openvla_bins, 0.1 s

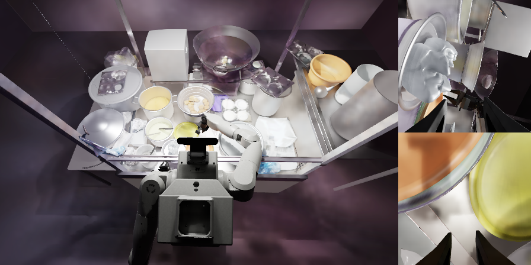R 21 -11 1653, -19 54 82, -81 -56 18, 25. L -262 236 1412, 3 -79 61, -19 -60 -77, 38. Camera 1553, -2 -49 -87

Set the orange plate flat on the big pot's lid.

125 129 124 122 138 133 77 128 128 128 128 128 128 108
